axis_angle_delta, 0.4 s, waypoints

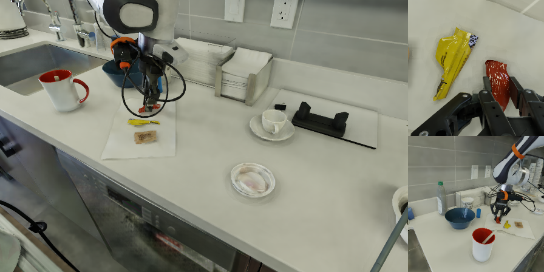R 500 33 27, -11 23 -97, 63 77 11, 28. Camera 66 -427 399, 67 40 -63, 51 -86 0

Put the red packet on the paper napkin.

position: 0.6 0.4 -0.3; rotation: 0.60 -0.66 0.45 2.2; gripper: 4.2
